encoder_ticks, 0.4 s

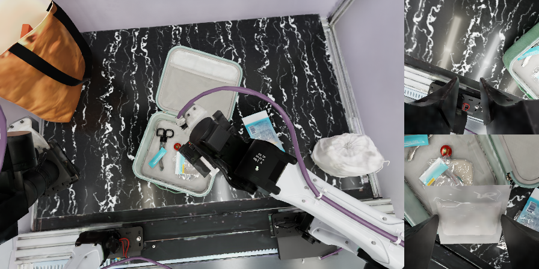R joints 51 90 78 -46 7 8, 243 -24 178, 42 33 -84, 65 -76 2, 85. L joints -4 64 75 -77 -13 -23, 205 322 240, 42 21 -88, 39 -92 -4, 30. Camera 146 3 768, 22 -2 -97, -9 -100 0
2628,3076,2937,1521,2125,2144,85,2000,2773,2902,1174,1895,1789,30

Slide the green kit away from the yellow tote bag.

2666,3207,3062,1539,2069,2067,79,2016,2764,2918,1177,1926,1818,30
